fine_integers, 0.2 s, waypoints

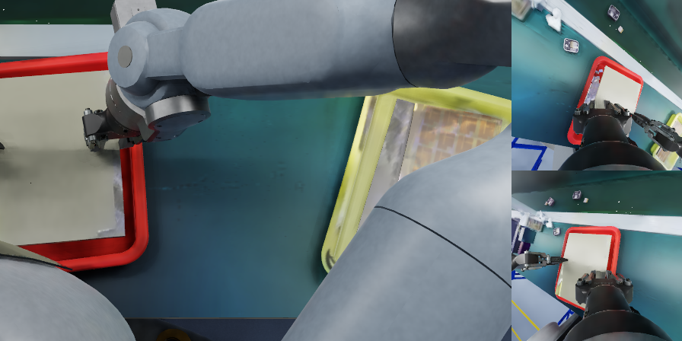R 313 96 61, -5 39 -92, 56 -75 -35, 30. L 252 235 65, 25 -21 -95, 70 -63 33, 28. Camera 75 -192 841, 33 11 -94, 34 -94 1
31274,9566,6070,-26154,-8221,-1019,3020,25192,23487,6488,25893,11504,2007,2827

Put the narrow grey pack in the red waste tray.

30749,10441,4195,-25852,-8224,-940,2918,25096,23366,4322,25843,11228,2012,2557
